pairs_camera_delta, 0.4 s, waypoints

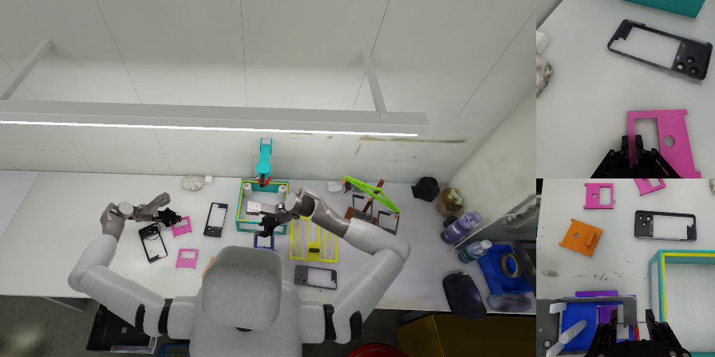R -26 202 1159, -51 46 72, 5 -83 56, 37. L -413 187 1349, 67 21 71, 33 78 -54, 8. Camera 1235, 1 -57 -82

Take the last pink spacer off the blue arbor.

R: position x=+0 y=+5 z=+8 rotation rx=-0.1 ry=-0.1 rz=-0.4 grip=+1 | L: position x=-1 y=-1 z=+0 rotation rx=+0.1 ry=+0.0 rz=+0.0 grip=+12
